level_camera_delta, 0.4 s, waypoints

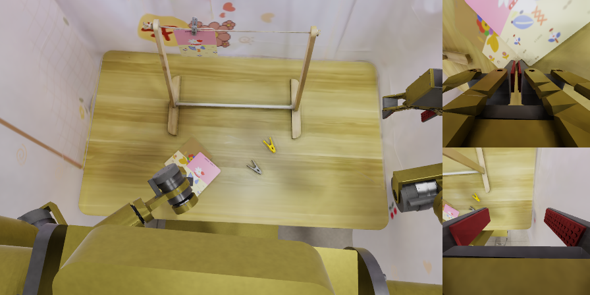R 440 813 316, -1 100 2, 100 1 -9, 83. L -159 1148 243, -22 90 39, -6 38 -92, 4. Camera 1170, 0 96 28, 100 0 0

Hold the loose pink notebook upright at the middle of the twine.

R501501498500500500500 L526501465500500500502
